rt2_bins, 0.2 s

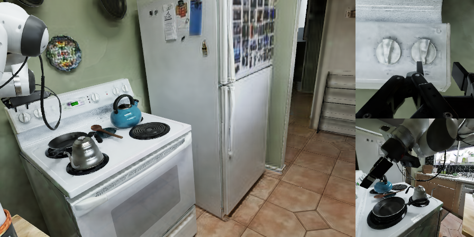R 412 629 255, 15 63 -76, -98 20 -3, 46. Camera -78 -605 555, 78 51 -37, 52 -85 -8

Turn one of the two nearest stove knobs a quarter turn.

0 128 128 128 128 127 128 122
